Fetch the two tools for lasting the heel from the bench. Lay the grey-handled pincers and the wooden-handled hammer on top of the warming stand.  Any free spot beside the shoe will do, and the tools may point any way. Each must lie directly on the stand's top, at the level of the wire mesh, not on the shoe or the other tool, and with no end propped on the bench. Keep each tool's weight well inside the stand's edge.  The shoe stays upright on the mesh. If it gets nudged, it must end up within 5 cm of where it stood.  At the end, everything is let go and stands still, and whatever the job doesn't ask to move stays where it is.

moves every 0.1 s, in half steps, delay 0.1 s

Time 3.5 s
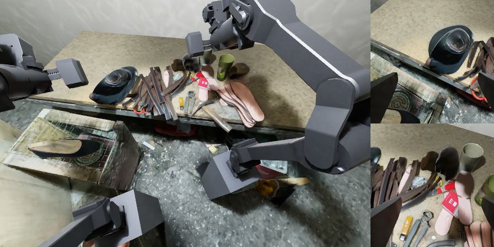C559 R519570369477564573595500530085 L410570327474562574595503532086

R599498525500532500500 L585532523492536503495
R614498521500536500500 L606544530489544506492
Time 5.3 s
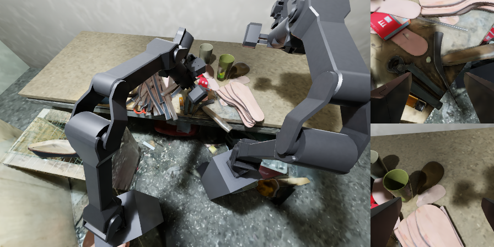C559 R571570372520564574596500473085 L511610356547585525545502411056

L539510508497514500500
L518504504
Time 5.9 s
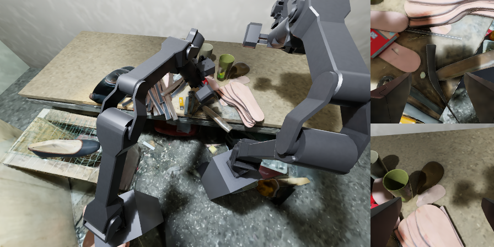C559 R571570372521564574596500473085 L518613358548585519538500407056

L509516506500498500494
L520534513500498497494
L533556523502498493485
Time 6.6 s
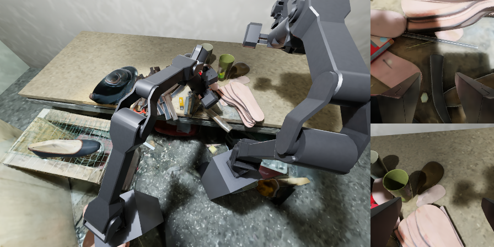C559 R571570372521564574596500473085 L526628363552583522539500408032

L509546506
L506536501
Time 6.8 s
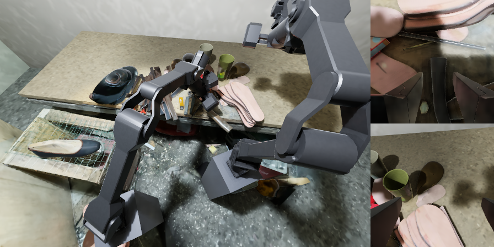C559 R571570372521564574596500473085 L527633364553582522539500408032

L503528500
L501514502
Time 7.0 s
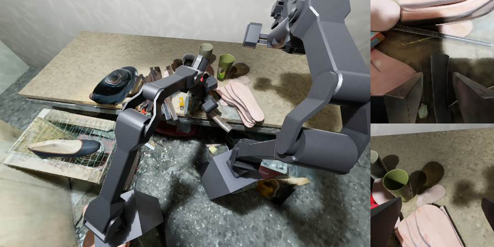C559 R571570372521564574596500473085 L527637364553582522539500408032

L500508500
L502502499500500500468
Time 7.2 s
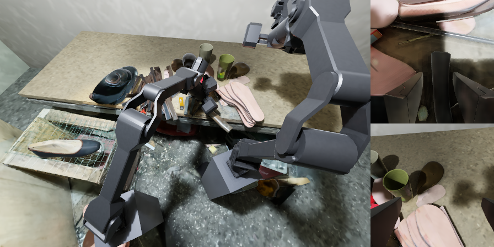C559 R571570372521564574596500473085 L527638364553582522539500408032

L502500499500500500468
L502498499500500500483
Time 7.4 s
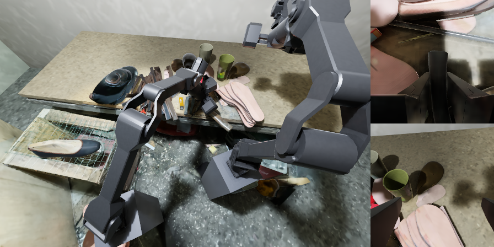C559 R571570372521564574596500473085 L527638364553582523539500408016

L503498500500500500486
L502500499500500500486
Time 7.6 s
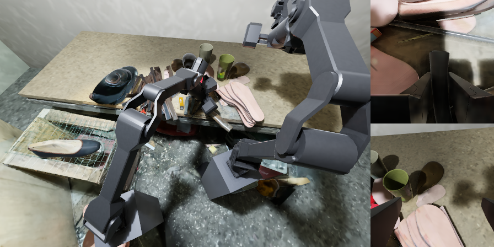C559 R571570372521564574596500473085 L527638364553582522539500408014

L503498500500500500486
L500482500
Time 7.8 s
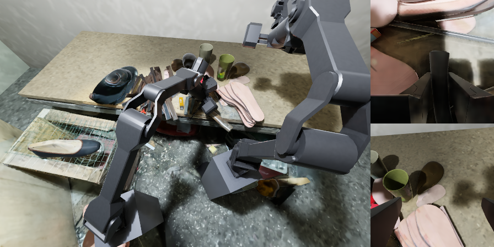C559 R571570372521564574596500473085 L527638364553582522539500408014

L500466500
L494446499
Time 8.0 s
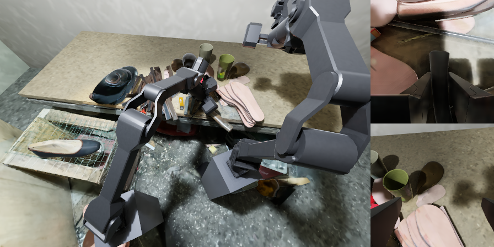C559 R571570372521564574596500473085 L527637364552583522539499408014

L489430496
L486440495
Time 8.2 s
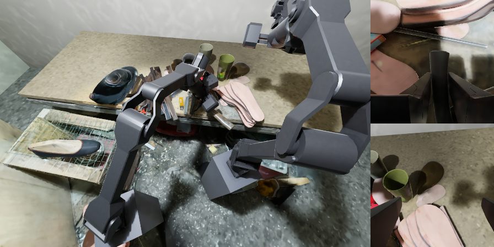C559 R571570372521564574596500473085 L527632363552583522540499408014

L488458497
L493478500
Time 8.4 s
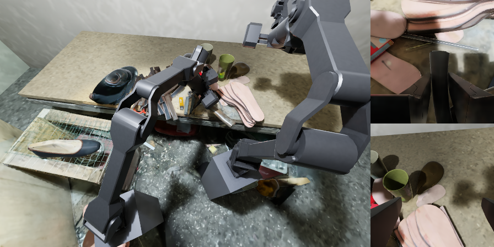C559 R571570372521564574596500473085 L526627363552582522540499408014

L499492498
L500496500
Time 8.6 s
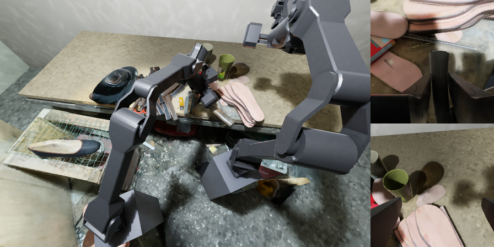C559 R571570372521564574596500473085 L525625363552583522540499408014

hold
L501494502
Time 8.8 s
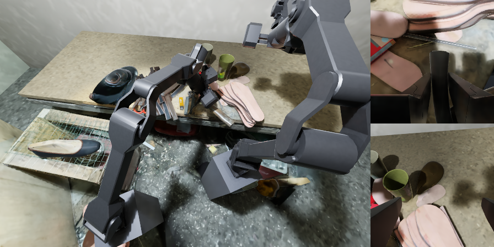C559 R571570372521564574596500473085 L525625363552583522540499408014

L501494502
hold
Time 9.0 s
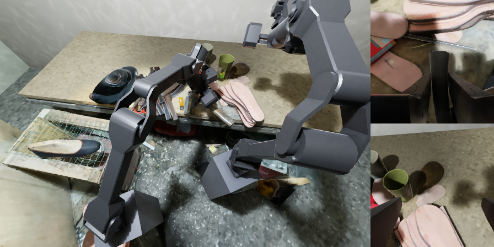C559 R571570372521564574596500473085 L525625363552582522540499408014

hold
hold
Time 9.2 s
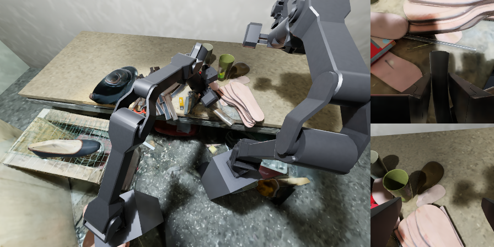C559 R571570372521564574596500473085 L525625363552582522540499408014

L480488497
L461476492
L428462484502496499490
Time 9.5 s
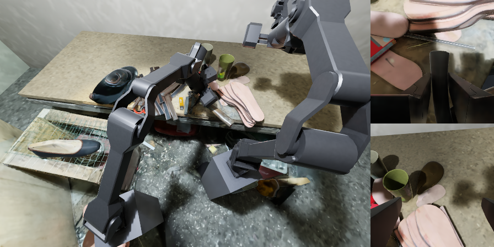C559 R571570372521564574596500473085 L523623362552582522540499408014

L404456480503492500490
L381464475500480500490
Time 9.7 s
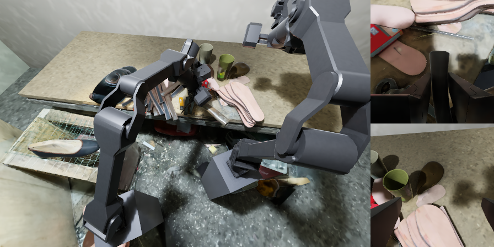C559 R571570372521564574596500473085 L515619361552582523541499409014

L369470474502472499490
L363486471502460499490
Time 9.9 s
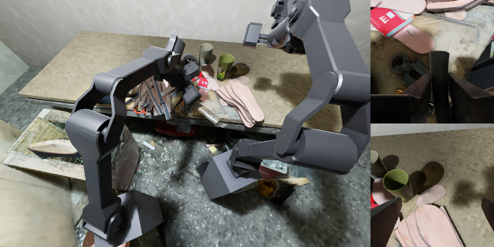C559 R571570372521564574596500473085 L503615358551582527548500412014

L360496471502452499490
L358500472502448499490
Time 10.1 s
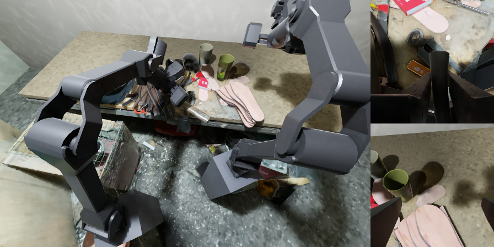C559 R571570372521564574596500473085 L489613355546581535560500420014

L358500472502450499490
L357500470503450500490
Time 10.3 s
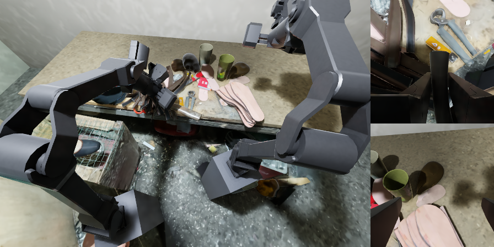C559 R571570372521564574596500473085 L474613352539581544573501432014

L360500471502450499490
L358500472503448498490
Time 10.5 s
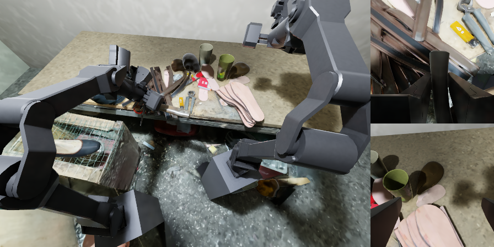C559 R571570372521564574596500473085 L460613349531580551584501446014

L360500471503448498490
L359500469502450499490
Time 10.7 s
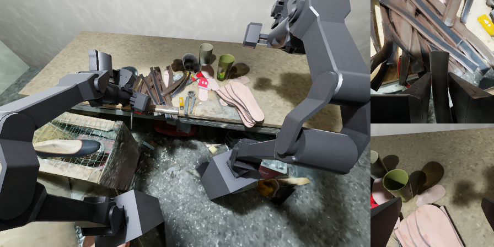C559 R571570372521564574596500473085 L446612346522580556592501462014

L357500470502450499490
L361502470502450499490
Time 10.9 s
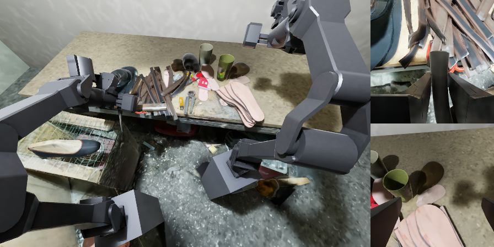C559 R571570372521564574596500473085 L432612343512579560598501479014

L365500472503452500490
L364500470503452500490
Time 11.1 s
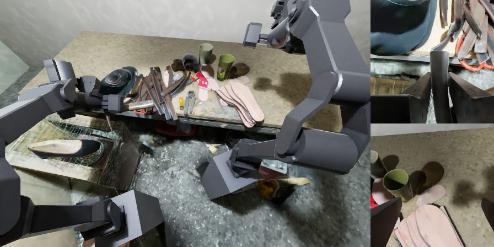C559 R571570372521564574596500473085 L418612339502579562600501496014

L359500469502450499490
L356502469502448499490
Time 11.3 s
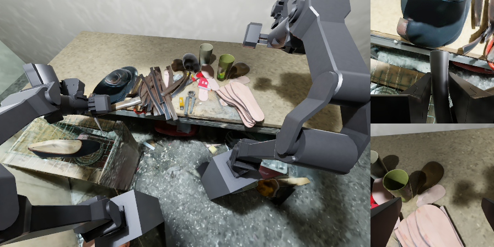C559 R571570372521564574596500473085 L405612336491578562599501513014

L359500469503448498490
L359500469503450498490
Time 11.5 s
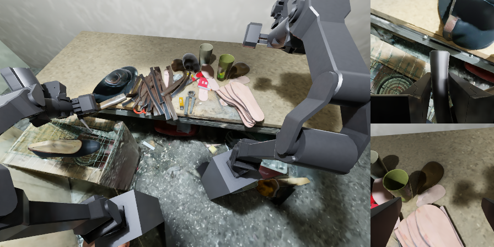C559 R571570372521564574596500473085 L390612333480578560595501531014

L356500469502450499490
L356500469502450499490
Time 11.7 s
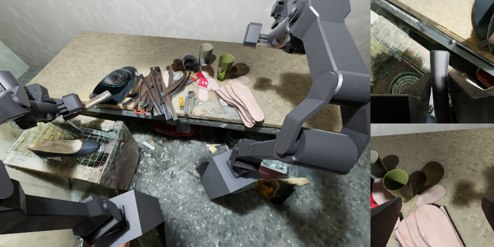C559 R571570372521564574596500473085 L377613330471578556589499547014

L357500468502448499490
L359500469502448499490
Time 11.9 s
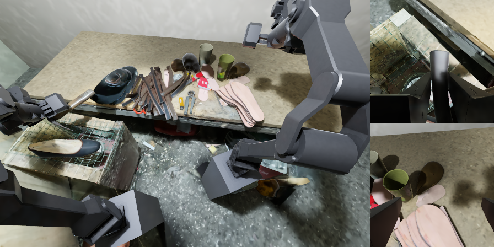C559 R571570372521564574596500473085 L362613327462577550579499561014

L359500469503450500490
L360502468503450500490
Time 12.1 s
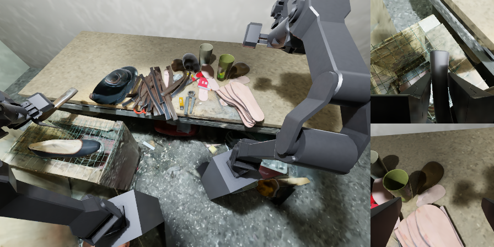C559 R571570372521564574596500473085 L349613324454577543567499575014

L363506468503452498490
L385530471502460499490
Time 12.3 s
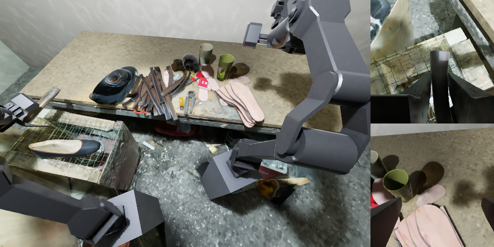C559 R571570372521564574596500473085 L335614321447577535553498585014

L412554476502468499490
L449580489500482500490
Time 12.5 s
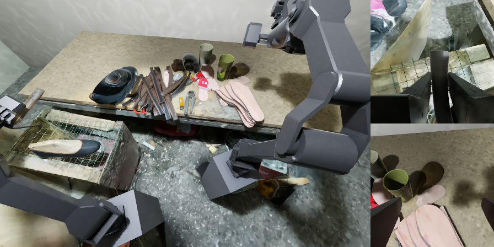C559 R571570372521564574596500473085 L324618318443577528541497591014

L471592495500492500490
L486590498
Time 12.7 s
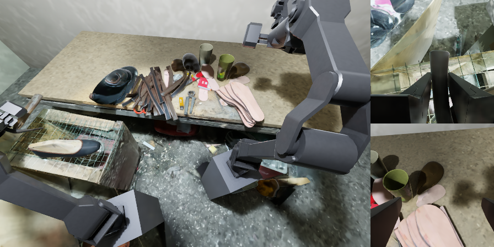C559 R571570372521564574596500473085 L320626317442577525536497593014

L492582499
L496556498
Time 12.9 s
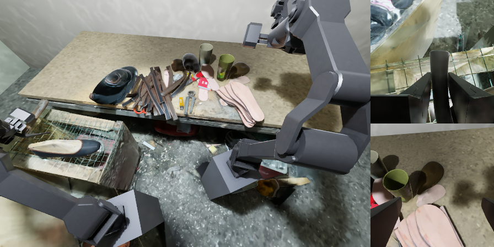C559 R571570372521564574596500473085 L319635317442578524535497593014

L497538500
L500528500
